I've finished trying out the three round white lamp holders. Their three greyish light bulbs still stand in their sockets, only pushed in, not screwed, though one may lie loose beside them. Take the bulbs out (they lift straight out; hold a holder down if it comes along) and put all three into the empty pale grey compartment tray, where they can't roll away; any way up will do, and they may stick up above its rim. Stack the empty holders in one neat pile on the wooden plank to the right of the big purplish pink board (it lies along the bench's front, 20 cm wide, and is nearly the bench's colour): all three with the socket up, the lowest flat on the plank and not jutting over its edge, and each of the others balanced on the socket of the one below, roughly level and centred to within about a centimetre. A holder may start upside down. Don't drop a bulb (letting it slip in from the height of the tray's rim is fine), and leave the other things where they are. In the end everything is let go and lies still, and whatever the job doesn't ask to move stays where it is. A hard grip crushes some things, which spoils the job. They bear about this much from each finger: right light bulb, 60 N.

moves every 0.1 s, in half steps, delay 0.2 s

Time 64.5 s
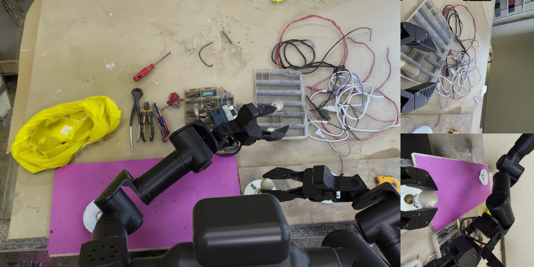C567 R544759319419556515519500598039e630714227 L565764377580539545548501412067e446738294

hold
hold
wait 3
R507502519500504500490 L486496494497500499463
R518504538500508500490 L470492486495498498463
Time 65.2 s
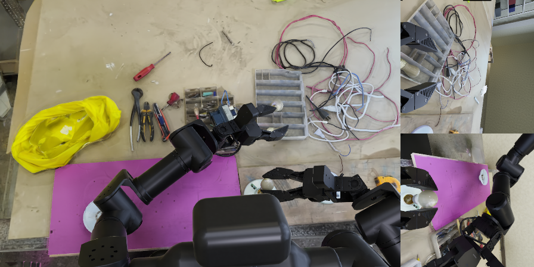C567 R544758319418556515519500598039e630714227 L565765377580539545548501412067e445738294

R526506559502512499490 L457488482490498498471
R529504564502512499490 L454488476487498497488
R530502566500514500490 L451484478490498498500
R530502568500514500490 L451486476490498498500
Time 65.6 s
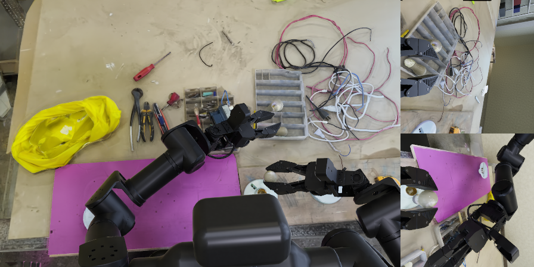C567 R548759326419556520524500597039e630717230 L558763374580541543549496413033e440738293

R530500568502514499490 L451488476489498497500
R530498568501514497490 L450490477489498497500
R528496567500514500490 L450490477488498499500
R529494568502512499490 L451490478488498499500
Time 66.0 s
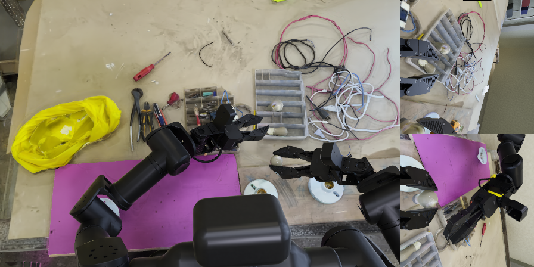C567 R554759339422556528534501594039e630720237 L548761369580544541550488414031e431737289

R530492568502514499490 L451490478490498498500
R530490568502514499490 L448494477490498498500
R530490566500514500490 L450494477490498498500
R530488566500514500490 L451494478488496499500
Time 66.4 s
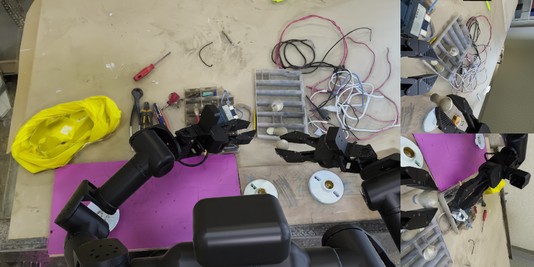C567 R559758352425556535543501591039e631722244 L538760364580547538551481416031e423736285

R530486566502512499490 L450496477487496497500
R530486566502512499490 L448496477489498497500
R530492568502514499490 L448500477488498499500
R530496568502514499490 L448500477488498499500e475498470
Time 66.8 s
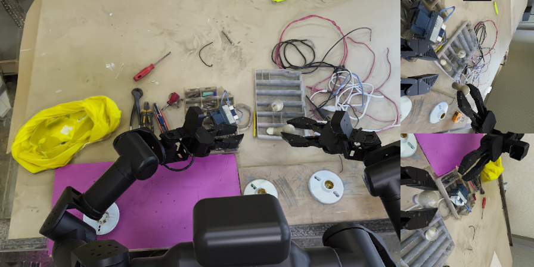C567 R564756363428556541550501587039e631723251 L529759360580548536553474419031e416735280

R530504566500514500490 L449498479490498498500e476498467
R530508566500514500490e485514541 L448500477490498498500
R529516564500514500490e483516540 L448500477488498499500
R526518563500514500490 L450500477488498499500
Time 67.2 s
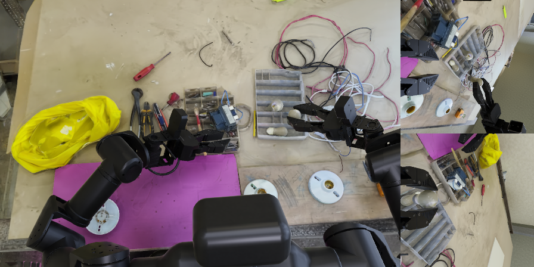C567 R571756378433556549559500581039e630725260 L517759355580551532553466422031e409733274

R528524562500512500490 L450498477488496499500
R527526560502512499490 L450500477488496499500
R529530560500514500490 L448500477488498499500
R525532557500512500490 L447500476488498499500
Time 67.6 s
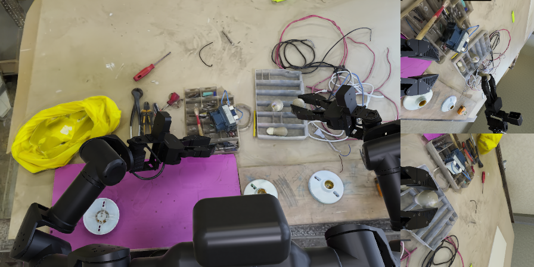C567 R576760390437556554566500575039e626727268 L506759350580553529554459427031e402729268

R515544546500508500490 L448500477490498498500
R501556533 L450502477488498499500e477482469
R496564518 L448502477488498499500e478480471
R497564508 L448500477488498499500
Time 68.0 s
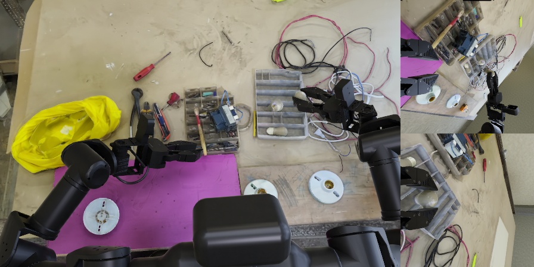C567 R580766399441556558570500571039e623729273 L497759346580554526555453430031e397724263

R501552502 L448500477488496499500
R502540499 L448502477488496499500
R501520502499502498516 L448502477488498499500
R501508502499502498516 L446502478488498499500
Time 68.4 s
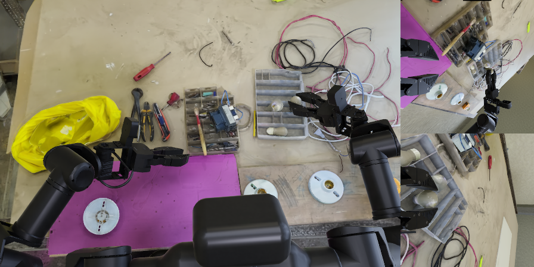C567 R579779401441556559571501571039e619732275 L485758341580556522555446436031e391717257

R501498502502500499514 L447502480488496499500
R501498502502500499506 L448502477488496499500
R506480499500500500516 L448502477487498497500
R509458495500500500515 L446504478488498499500e487466480
